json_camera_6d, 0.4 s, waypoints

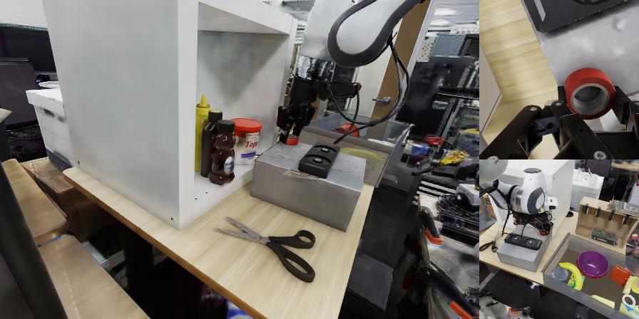R 144 -64 668, -19 85 49, -77 18 -62, 48. Camera 313, 10 -91 -40
{"arm": {"position": [0.144, -0.064, 0.668], "rotation": [0.615, 0.488, -0.619, -0.766, 0.184, -0.616], "gripper": 0.048}}

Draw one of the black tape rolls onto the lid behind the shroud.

{"arm": {"position": [0.146, -0.063, 0.667], "rotation": [0.617, 0.486, -0.619, -0.765, 0.186, -0.616], "gripper": 0.060}}
